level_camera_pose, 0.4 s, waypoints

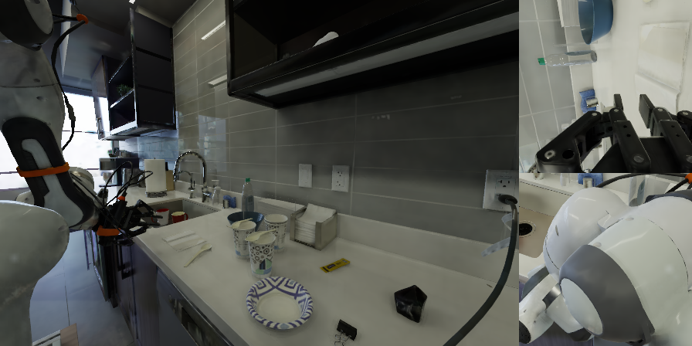R -391 251 693, 62 34 71, -27 94 -22, 26. Camera 364, 0 10 100, 100 0 0
R402563423562534571473594478026

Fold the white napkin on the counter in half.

R402563424562535571473594477025
